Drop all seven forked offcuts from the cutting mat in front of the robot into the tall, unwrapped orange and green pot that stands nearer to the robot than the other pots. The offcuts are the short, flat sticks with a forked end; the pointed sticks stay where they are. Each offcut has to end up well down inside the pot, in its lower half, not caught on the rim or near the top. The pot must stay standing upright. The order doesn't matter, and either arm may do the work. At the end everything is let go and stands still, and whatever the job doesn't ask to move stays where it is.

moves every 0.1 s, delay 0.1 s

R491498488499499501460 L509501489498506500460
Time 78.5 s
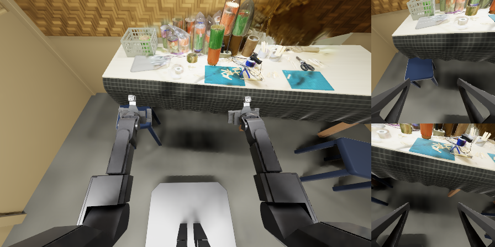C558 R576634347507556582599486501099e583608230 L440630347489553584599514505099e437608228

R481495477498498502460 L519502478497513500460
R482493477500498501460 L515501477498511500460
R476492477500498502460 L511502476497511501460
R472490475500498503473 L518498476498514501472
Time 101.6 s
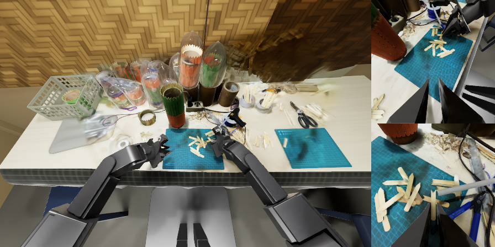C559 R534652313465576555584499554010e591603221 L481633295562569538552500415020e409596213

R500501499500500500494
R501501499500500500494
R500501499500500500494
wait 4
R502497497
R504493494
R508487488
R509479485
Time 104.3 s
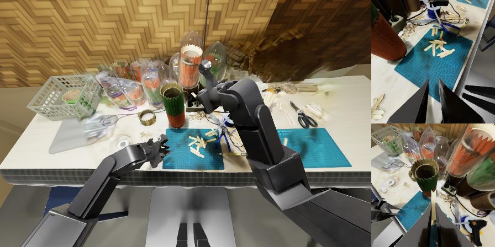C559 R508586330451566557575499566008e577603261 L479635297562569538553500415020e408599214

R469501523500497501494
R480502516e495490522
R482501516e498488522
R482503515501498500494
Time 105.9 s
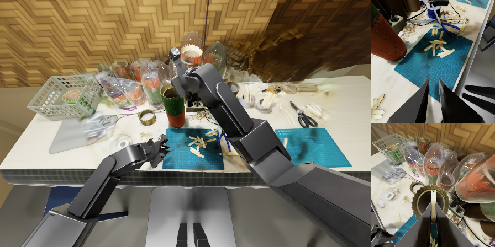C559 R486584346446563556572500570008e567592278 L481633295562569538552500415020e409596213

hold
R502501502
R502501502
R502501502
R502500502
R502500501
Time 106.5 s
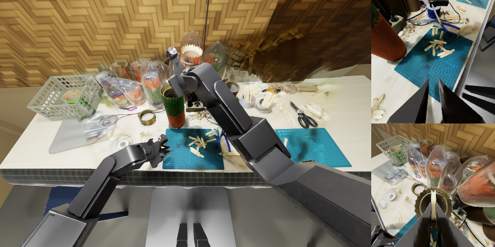C559 R484583346444562555570500571008e567591279 L481633295562569538552500415020e409596213

R502501501
R502501501
R502501501
R502501501
R502501501
hold
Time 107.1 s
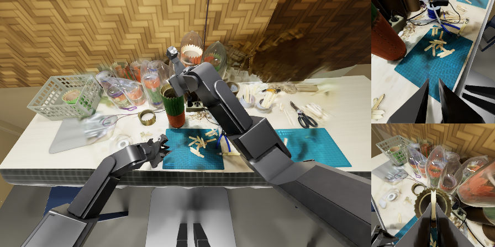C559 R484583346444562555570500571008e567591280 L481633295562569538552500415020e409596213

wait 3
R500501500500500500517
R500500500500500500517
R500500500500500500514
hold
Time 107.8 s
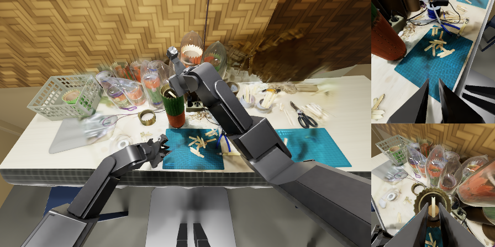C559 R485583346444562555570500571022e568591279 L481633295562569538552500415020e409596213

hold
hold
hold
R511497494500501500500
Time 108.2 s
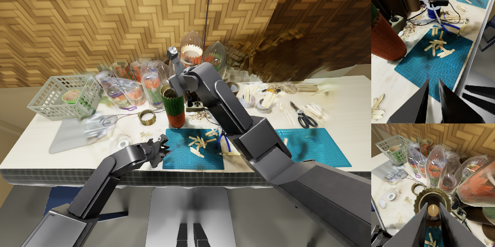C559 R485583346444562555570500571023e568591279 L481633295562569538552500415020e409596213

R522493489500502500500
R532490485501503500500
R533491480501503501500
R530493479
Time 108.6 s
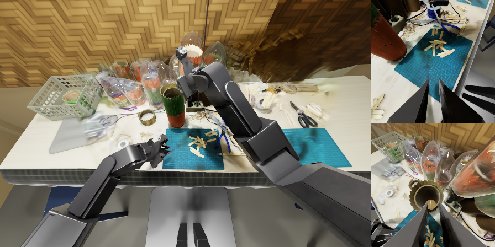C559 R492583344448565556573499569023e573591278 L481633295562569538552500415020e409596213

R530498479501502502500e531503481
R532503480501503501500e533502479
R531508478
R525513477500501500500
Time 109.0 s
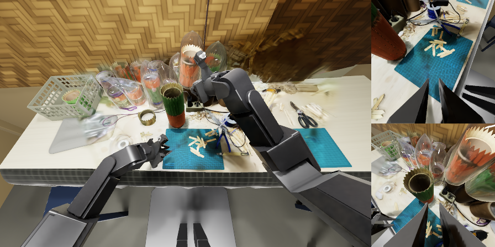C559 R506583339450565558576500565023e585592271 L481633295562569538552500415020e409596213

R526515480501503501500
R525517481
R525521481500502500500e525501469
R522522482499503500500
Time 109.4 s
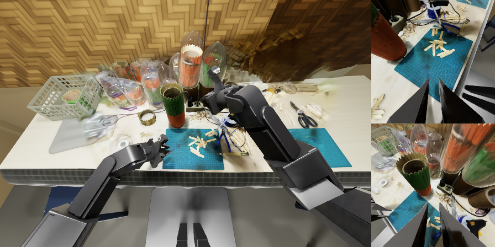C559 R518591332452564559578500563023e596594258 L481633295562569538552500415020e409596213

R520524481
R518526482500502500500
R519528484500503499500
R518529484
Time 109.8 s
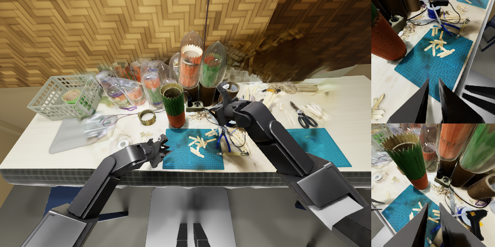C559 R525600327454565561580501560023e603594249 L481633295562569538552500415020e409596213

R518531486499502499500
R520535488498504498500
R520537488497504498500
R519538488497503499500
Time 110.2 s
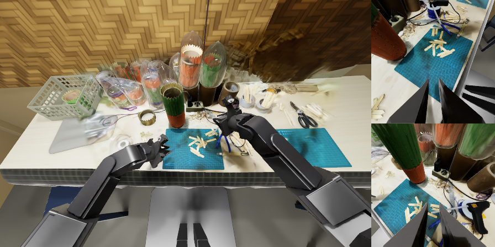C559 R531610323455564563581500558023e608593239 L481633295562569538552500415020e409596213

R520539490498503498500
R520540490498504498500
R517540491497504498500
R516542493497503498500
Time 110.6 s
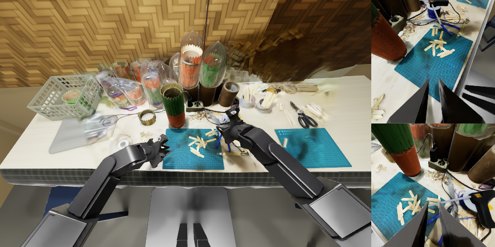C559 R537622320457564564584501555023e610592232 L481633295562569538552500415020e409596213

R515541495498503498500
R511540497497503497500
R504535498497502498500
R499528501
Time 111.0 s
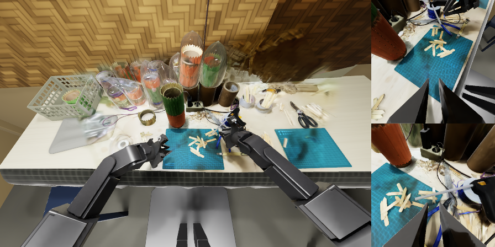C559 R544637320462566565586499551023e610592229 L481633295562569538552500415020e409596213

R494520499
R491515502e487510500
R491511504e487510501
R491510504
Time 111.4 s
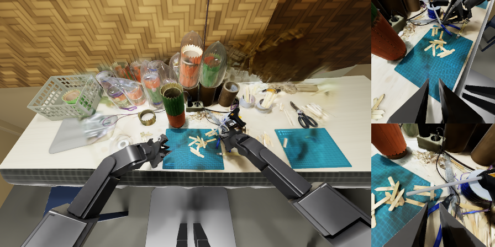C559 R545645320463568564586499551023e609593229 L481633295562569538552500415020e409596213

R494508505
R494508504
R491508504
R490508503
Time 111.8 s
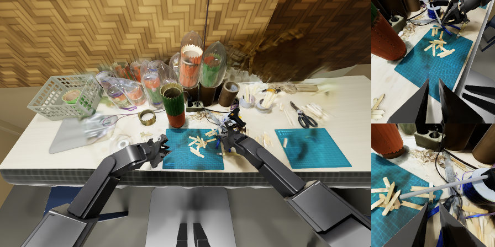C559 R545648322463568564586499550023e607595230 L481633295562569538552500415020e409596213

R491506502
R491503500
R491502499
R490501499
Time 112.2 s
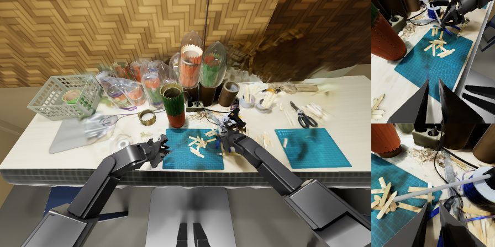C559 R545649323464568564587499550023e606595231 L481633295562569538552500415020e409596213

R491501499
R490501499
R493501499
R497500500
hold
